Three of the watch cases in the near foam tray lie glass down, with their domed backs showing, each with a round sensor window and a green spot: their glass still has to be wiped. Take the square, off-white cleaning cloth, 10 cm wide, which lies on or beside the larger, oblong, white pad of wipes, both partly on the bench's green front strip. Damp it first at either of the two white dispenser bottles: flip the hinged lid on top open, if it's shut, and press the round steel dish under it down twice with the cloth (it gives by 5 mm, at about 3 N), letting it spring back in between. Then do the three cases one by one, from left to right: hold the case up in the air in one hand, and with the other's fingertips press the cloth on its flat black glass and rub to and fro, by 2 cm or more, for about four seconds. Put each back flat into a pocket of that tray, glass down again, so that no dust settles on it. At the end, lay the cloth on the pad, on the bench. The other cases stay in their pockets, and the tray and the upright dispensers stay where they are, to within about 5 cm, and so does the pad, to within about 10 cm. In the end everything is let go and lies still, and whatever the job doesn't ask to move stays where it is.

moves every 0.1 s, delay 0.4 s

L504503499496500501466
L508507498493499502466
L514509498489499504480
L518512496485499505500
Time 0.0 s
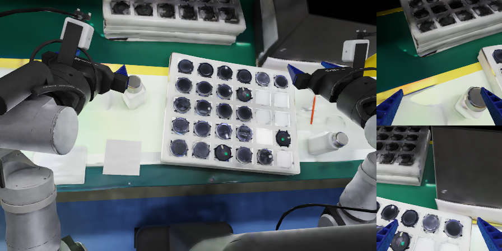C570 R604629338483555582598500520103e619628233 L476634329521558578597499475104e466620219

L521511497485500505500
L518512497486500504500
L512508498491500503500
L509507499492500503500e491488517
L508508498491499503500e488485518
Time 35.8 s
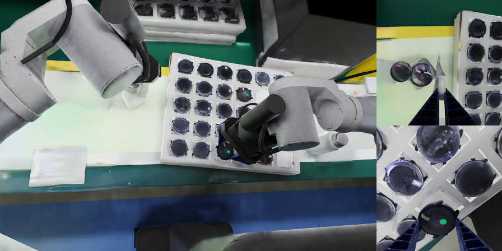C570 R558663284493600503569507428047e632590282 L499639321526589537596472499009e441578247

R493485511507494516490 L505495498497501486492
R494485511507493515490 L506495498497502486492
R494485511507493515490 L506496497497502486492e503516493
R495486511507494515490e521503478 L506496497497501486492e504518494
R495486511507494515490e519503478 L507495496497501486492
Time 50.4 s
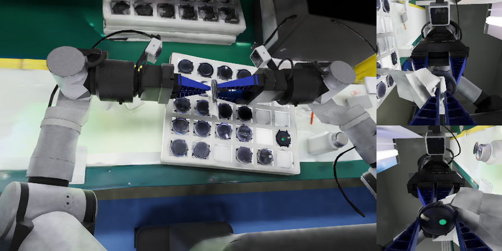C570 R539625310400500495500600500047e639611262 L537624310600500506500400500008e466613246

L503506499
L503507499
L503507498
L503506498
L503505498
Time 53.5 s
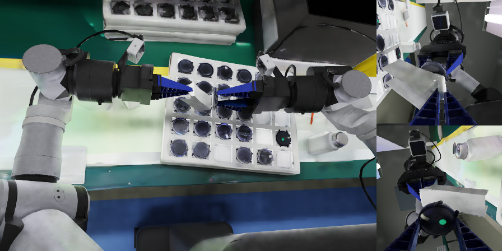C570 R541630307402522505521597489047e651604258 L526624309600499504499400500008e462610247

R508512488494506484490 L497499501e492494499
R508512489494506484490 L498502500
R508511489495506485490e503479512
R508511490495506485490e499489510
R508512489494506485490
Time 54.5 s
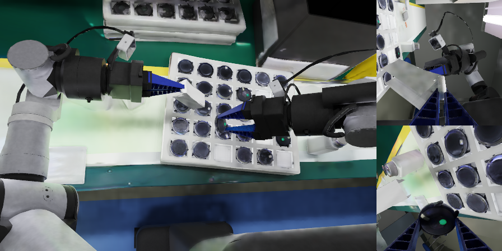C570 R550644296432572515561566457047e660584266 L522622309600500505500400500008e459608247

R508511492494507485490
R508511492494507485490
R508512493494507484490
R508512493494507484490e470508515
R508512492494507485490e470509512
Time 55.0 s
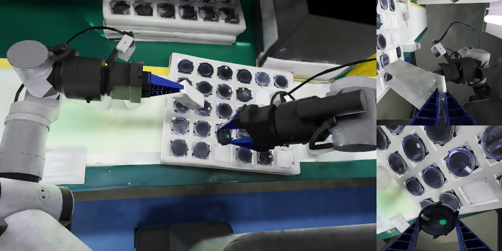C570 R554650290458590512571541442047e650585275 L522622309600500505500400500008e458606247

R508513492493508485490
R509515492493508485490
R506519496496505490490
R504521500498502495490 Le496496500
R503517502 Le495495500
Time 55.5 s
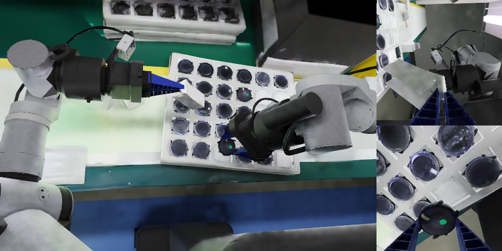C570 R558657284487599505570513430047e635588282 L522622309600500505500400500008e458606247

R502513502
R501512502
R502508501
R502507501
R501508502e500499501
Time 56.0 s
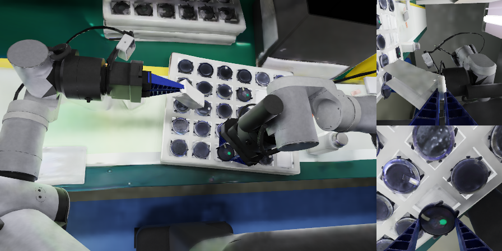C570 R560666282500600500567500426047e627591284 L522622309600500505500400500008e457605247

R502507502e500499501
R502505503
R502506503
R502506502
R502507501
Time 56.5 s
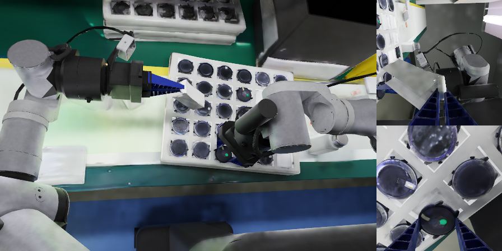C570 R559669282499600499567500426047e627592283 L522622309600500505500400500008e457605247

R502508501
R502507501
R502505501
R502503500
R502503500
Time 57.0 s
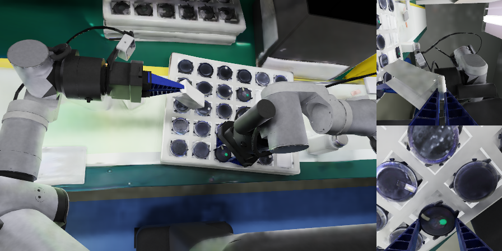C570 R559671282499600500567500426048e627592283 L522622309600500505500400500008e456605247

R501503500
R501503500
R502503500
R502503499
R502503499
R502503500
R502503500
R502503500
R502503500
R502499500
R502496501
R502496501
R502498502
R502501502
R502503502
R502505502
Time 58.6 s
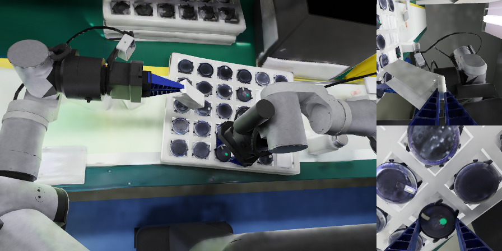C570 R560671282500600500567500426047e627592283 L522622309600500505500400500008e456605247

R502506502
R502505501
R502504500
R502503500
R502503500
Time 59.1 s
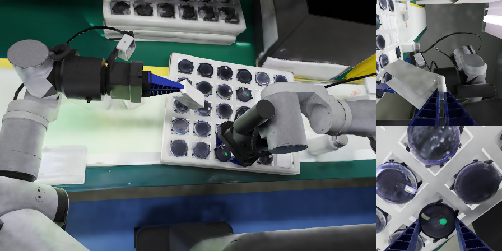C570 R560671283500600500567500426047e627592283 L522622309600500505500400500008e456605247

R502503500
R502503500
R502503500
R502503500
R502503500
R502503500
R502503500
R502503500
R502503500
R503500501
R503497502
R504497502
R503499503
R503502503
R502504502
R502505502
R501505502
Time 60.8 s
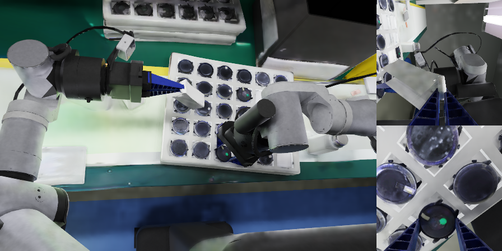C570 R560671282500600499567500426047e627592283 L522622309600500505500400500008e456605247

R501505501
R502504501
R502503501
R502503501
R502503501
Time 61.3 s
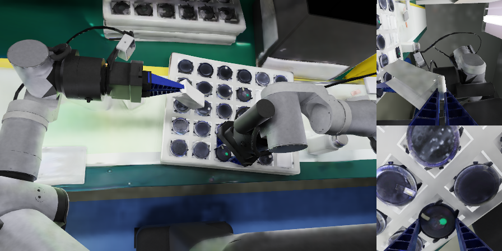C570 R560672283500600500567500426048e627592283 L522622309600500505500400500008e456605247

R503503501
R503503501
R502503501
R502502501
R503502501
R503503501
R502503501
R502502501
R502504501
R502505501
R502505501
R503504501
R502502501
R502500501
R502500501
R502500501
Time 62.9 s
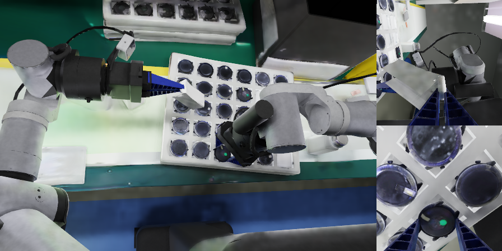C570 R560672283500600500567500426047e627593283 L522622309600500505500400500008e456605247

R502501501
hold
hold
hold
R501500501500501500514
R501500500500501500505
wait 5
R500498502
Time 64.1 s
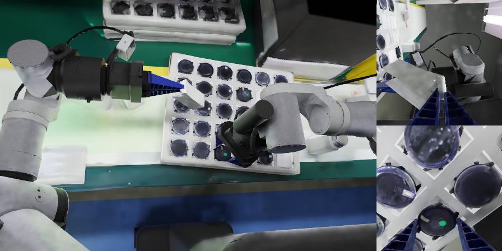C570 R560672283500600500566500425052e627593283 L522622309600500505500400500008e456605247

R500495503
R500491502
R499489501
R499489500
R499489500
R503492510501500499500
R508495520502500498500
R512496529502500498500
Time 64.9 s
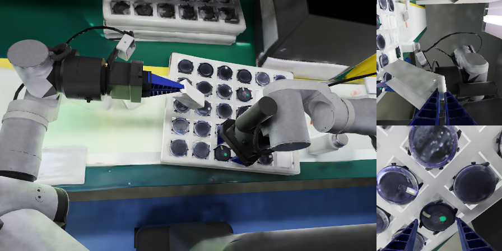C570 R560669283500600500566500425052e628591283 L522622309600500505500400500008e456605247

R514495532502500498500
R512495530502501498500
R512495530502500498500
R513495532502500497500
R513496531502501498500
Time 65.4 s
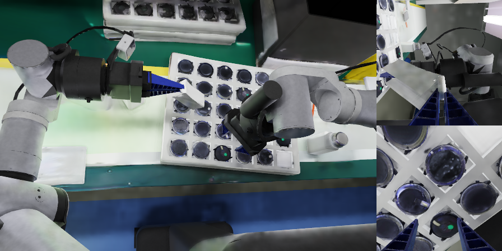C570 R565666293503600502566500425052e629587285 L522622309600500505500400500008e456605247

R512496530502501498500
R514495532503501497500
R512494530503500498500
R511495527502500498500
R510496525
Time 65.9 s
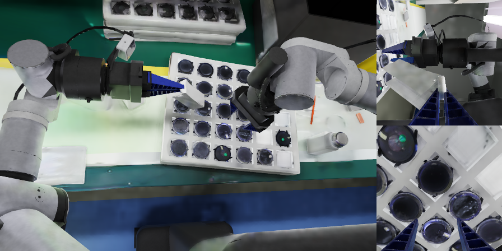C570 R571664309507600506566499425052e629583287 L522622309600500505500400500008e456605247

R506497521501500499500
R504497516
R503498513501500499500
R501499507
R500499506
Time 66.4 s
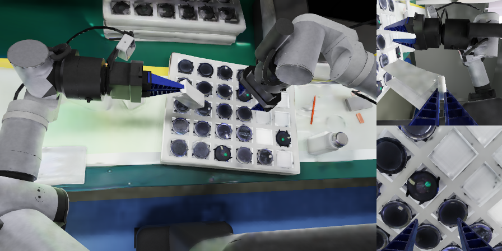C570 R577662323511599509566500425052e627580288 L522622309600500505500400500008e456605247

R501499507
R501498507
R500498505501500500500
R499498506
R500499506
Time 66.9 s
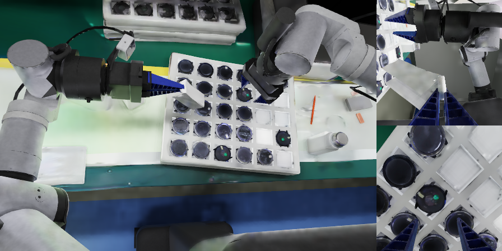C570 R579662327513599510566499425052e626579289 L522622309600500505500400500008e456605247

R500499506
R499499504
R497499501
R497499500
R497499500
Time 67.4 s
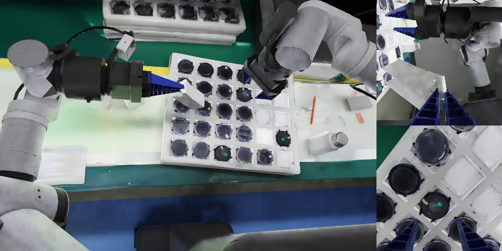C570 R580661330513599511566500425052e626579289 L522622309600500505500400500008e456605247

R497499500
R497499500
R498499500
hold
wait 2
R499508500
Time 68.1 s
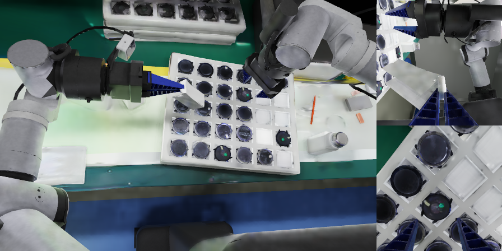C570 R580661331513599511566500425052e625579289 L522622309600500505500400500008e456605247

R498515500
R501518499
R502516499
R503510499
R503508499
R502508500
R502508499
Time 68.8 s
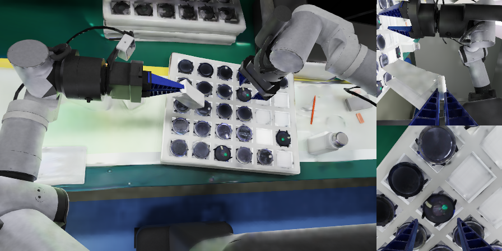C570 R578667331512599511566501425052e624581289 L522622309600500505500400500008e456605247

R502507500
R502507500
R502507499
R503506499
R503506500
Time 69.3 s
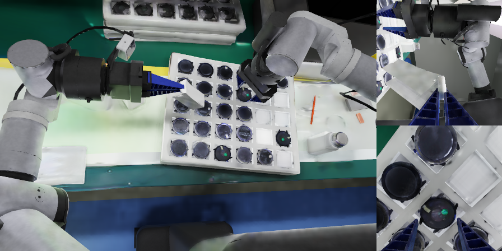C570 R579669331512599511566500425052e623583288 L522622309600500505500400500008e456605247

R502505500500500499478
R502503499500500499478
R502502499500500499484
R502502499500500499484
R502502499500500499484
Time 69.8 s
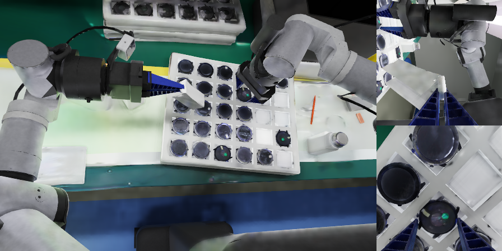C570 R579672331512599511566500425048e623584288 L522622309600500505500400500008e456605247

R502502499
R502502499
R502502499
R502501499
R502501499
R502502499
R502502499
R502501499
R502501499
R502502499
R502502499
R502501499
R502501499
R502499500
R501496501
R501493501
R500490502
R498482501501499503490
R496475501502498505490
R491477499505496509490
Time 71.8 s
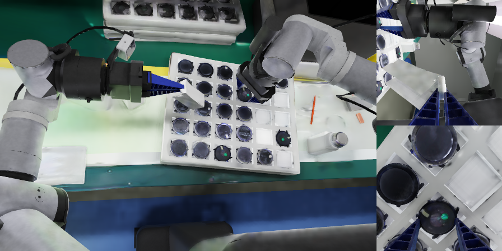C570 R579671330514598511566499425047e623583288 L522622309600500505500400500008e456605247

R485482496507494514490
R484485493507493516490
R484484493507492516490
R485484493508492515490
R485484494508493515490e528508480
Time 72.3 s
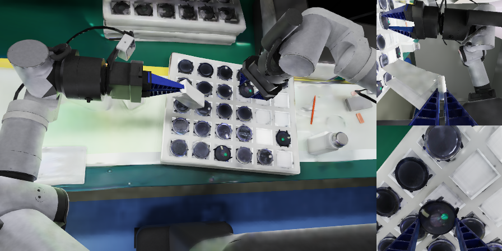C570 R576662329500599517570512430047e632580286 L522622309600500505500400500008e456605247

R485484493507493516490e525509479
R485484494507493516490
R486484494507493515490
R485484493507493515490
R486484494507493515490
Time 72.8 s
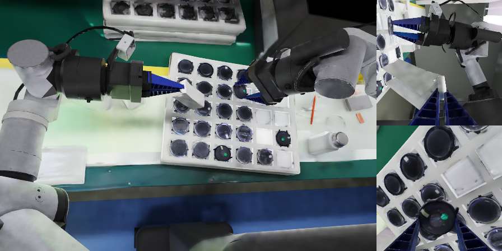C570 R567655325468591527571541443047e648582278 L522622309600500505500400500008e456605247

R487484494507493516490
R487484494507494516490
R487485494507494515490
R487484494507493515490
R488485496507494515490
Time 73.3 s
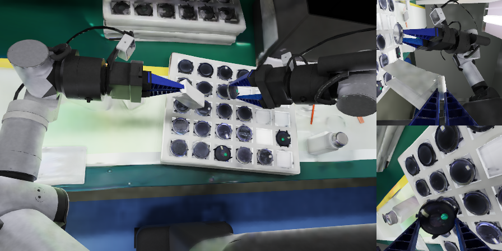C570 R559647321440574530562567460047e657585268 L522622309600500505500400500008e456605247

R489485497507495515490e499523482
R487485495506494516490e493530480
R488484496506494516490
R488485497506495515490
R488484496507494515490
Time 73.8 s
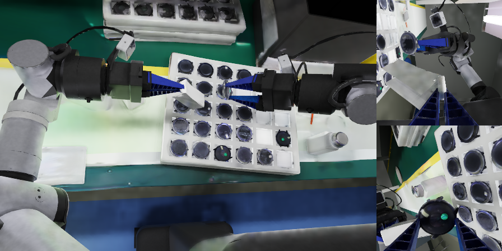C570 R552640317419552528546585475047e661590261 L522622309600500505500400500008e456605247

R488484496507494516490
R488484497506494516490
R488485496506494515490
R492487498505496512490
R495491500503497509490
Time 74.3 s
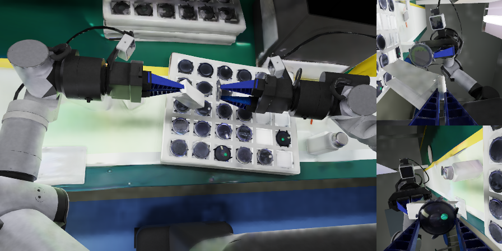C570 R544631313405523520522597491048e654606252 L522622309600500505500400500008e456605247

R498495501502499504490
R500497502
R501497502
R502499502
R502499502
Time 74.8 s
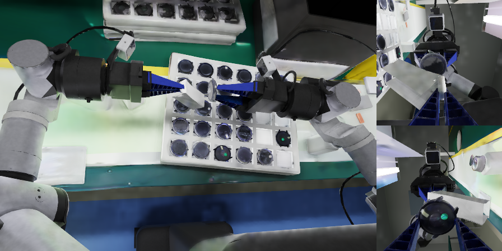C570 R539626310401500512500600500048e643615250 L522622309600500505500400500008e456605247

R502499502
R501499501
hold
hold
hold
L513499501
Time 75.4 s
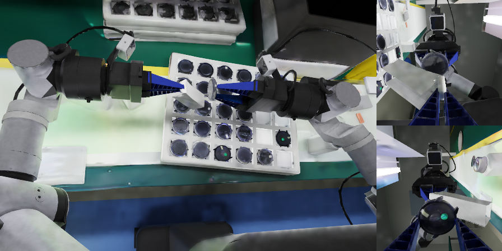C570 R539625310401500512500600500048e643615250 L522622309600500505500400500008e457605247

L525497501
L532498498
L532500498
L526500498
L519499498
L510504499
L504507499
L503517498
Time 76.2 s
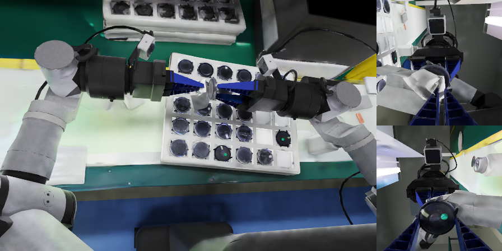C570 R539625310401500512500600500048e643615250 L536621310600500506500400500008e459608247

L503526498
L503522498
L503513499
L502497499
L502486498
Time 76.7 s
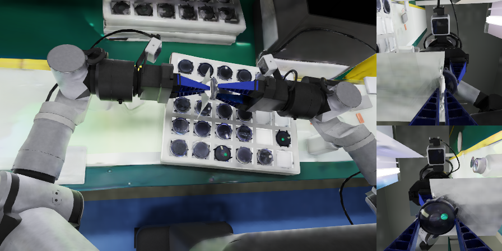C570 R539625311401501513501600500048e643615250 L537626311600500506500400499008e461609247

L502476498
L503471499
L503477499
L503485499
L503499499e506505499
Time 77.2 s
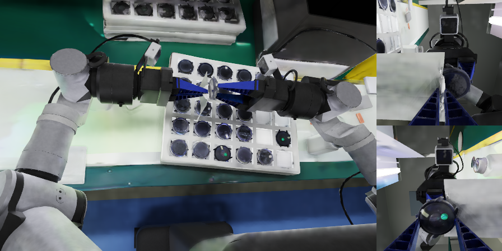C570 R539625311401500512500600500048e643615250 L537627310600501506501400501008e462610248

L503511499e510508500
L503522499
L503528499
L503521498
L503513499
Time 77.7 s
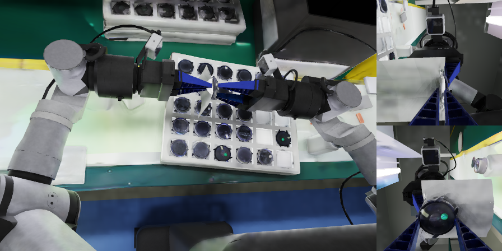C570 R539625311401501513501600500048e643615250 L537622311600500506500400499008e461609247

L503498499
L503486498
L503475498
L503469499
L503476499
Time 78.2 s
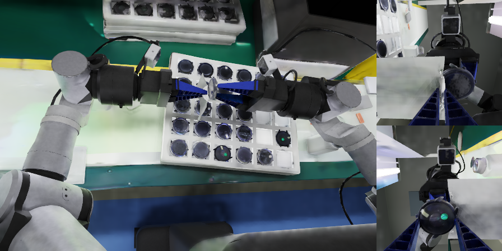C570 R539625311401501513501600500048e643615250 L537630311600500506500400500008e464611248

R500502499 L503485499
R500502499 L503500499
R500502499 L503511499
R500502499 L503522499
L503528498
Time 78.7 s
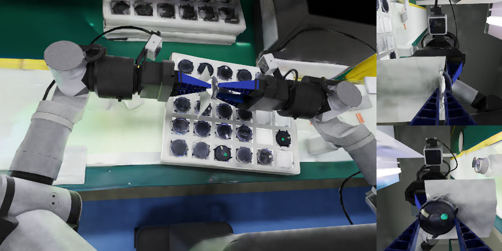C570 R539624311401500513500600500048e643615250 L537621311600501506501400501008e461609247

L503521498
L503513498
L503498498
L503486498
L503475498
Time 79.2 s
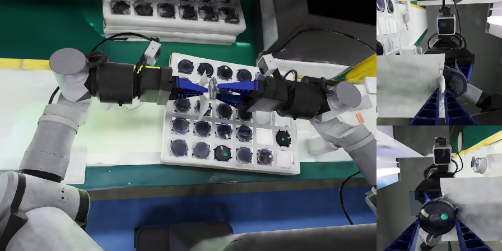C570 R539625311401501512501600500048e643615250 L537628311600500506500400499008e463610247

L503470499e495500495
L503477499e498501496
L503485498
L503500498
L503511499
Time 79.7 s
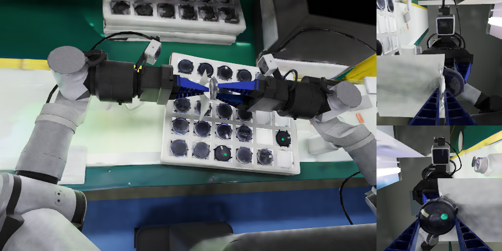C570 R539625310401500512500600500048e643615250 L537624311600501506501400501008e462610247

L503522499
L503528498
L503521498
L503513498
L503498498
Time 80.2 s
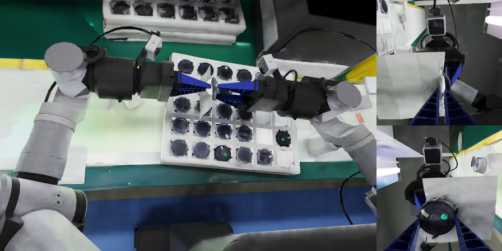C570 R539625310401500512501600500048e643615250 L537623311600500506500400499008e462610247

L503487498
L503476498
L503470499
L503476499
L503485499
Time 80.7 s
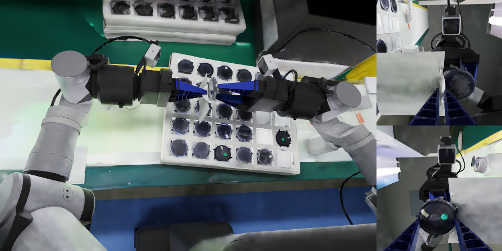C570 R539625310401500512500600500048e643615250 L537629311600501506501400501008e465611247

R499502500 L503492499
R499502500 L503495499
R500502500 L503496499
R500502500 L503496499
R499502500 L503496499
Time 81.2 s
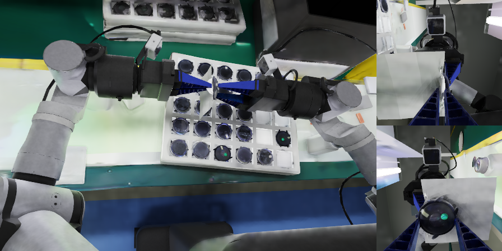C570 R539625311401500512500600500048e643615250 L537620311600501506501400501008e461610246

R499502500 L503496499
R500502500 L503496498
R500502500 L503496498
R500502500 L503497499
R500502500 L503497499
R500502500 L503497499
R500502500 L503497499
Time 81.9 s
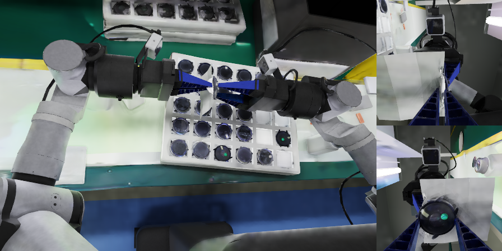C570 R539624311401500512500600500048e643615250 L537620311600501506501400500008e461610246

R500502500 L503497499
R503505502498501496490 L494498498
R506508503496503493490 L486500498
R512511506495506489490 L474505500
R515513507494507486490 L466506501
R511509504497504490490 L476504502
R510508505497504490490 L484503502
